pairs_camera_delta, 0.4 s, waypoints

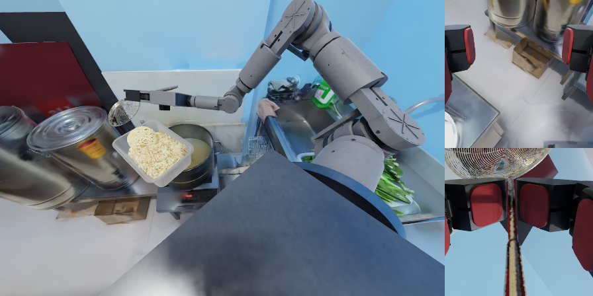R -396 -229 623, -95 -17 26, -30 23 -93, 2. L -538 324 73, -52 -5 86, 75 -50 43, 106. Base. Head -42 50. Camera 876, 0 -65 -76

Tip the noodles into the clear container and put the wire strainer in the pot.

R: position x=+0 y=+2 z=+2 grip=-2 | L: position x=+0 y=+0 z=+0 | base forward=+0 left=+0 turn_left=+0.0 | head pan=+0.1 tilt=+0.0
